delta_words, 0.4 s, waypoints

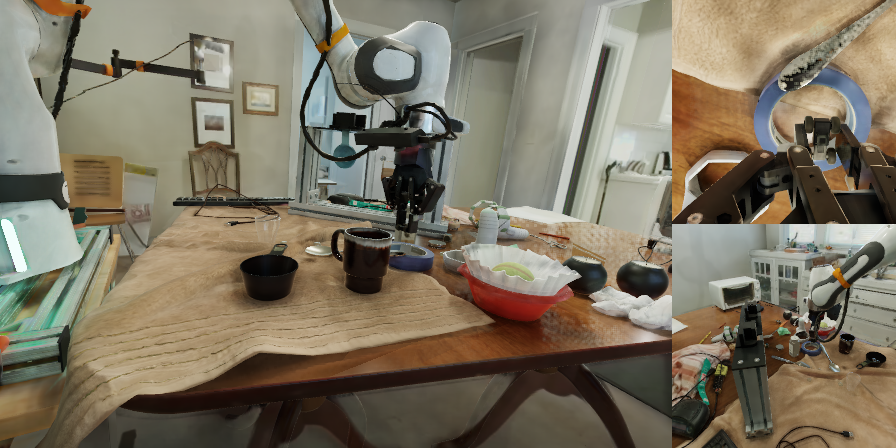R 148 134 626, 2 100 -2, -59 2 81, 24. Camera 210, 2 22 97, 100 -8 0

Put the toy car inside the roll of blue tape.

R right 4 down 8 away 2 tipaway 1 ccw 1 tipleft 1 close 24
